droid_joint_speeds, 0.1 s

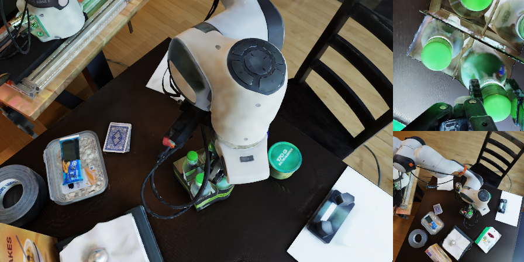R joints -4 44 -17 -83 14 124 -17, 684 -209 176, -3 0 -100, 10 100 -1, 25. Camera 743 -429 774, -23 40 -89, 87 50 0

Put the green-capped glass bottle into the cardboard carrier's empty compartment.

[0.00, 0.03, 0.00, -0.03, 0.01, 0.06, -0.01, 1.00]
